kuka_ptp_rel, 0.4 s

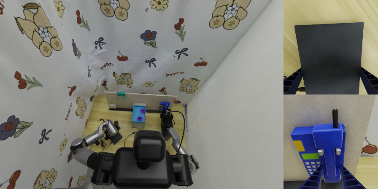R joints -13 -29 26 -99 36 34 -19, 538 -233 139, 97 -2 -24, -3 -100 -3, 34. L joints -30 58 -46 -109 46 81 -7, 311 276 19, 11 12 -99, 70 -71 -1, 102. Camera -82 22 1413, 52 -1 -85, 2 -100 2

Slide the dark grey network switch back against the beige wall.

R: GRIP(33.8)
L: PTP_REL {A1 -0.51, A2 0.80, A3 0.03, A4 -0.52, A5 0.62, A6 0.01, A7 1.86}
L: GRIP(89.5)
